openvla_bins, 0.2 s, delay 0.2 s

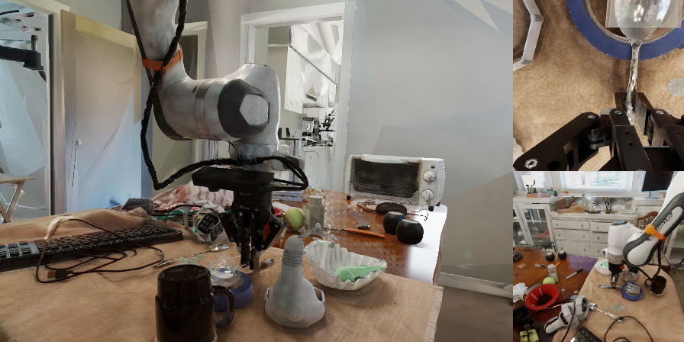R -12 166 614, -4 99 10, -86 -8 50, 12. Camera 262, 4 -99 -10

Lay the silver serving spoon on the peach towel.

136 124 141 128 128 128 1
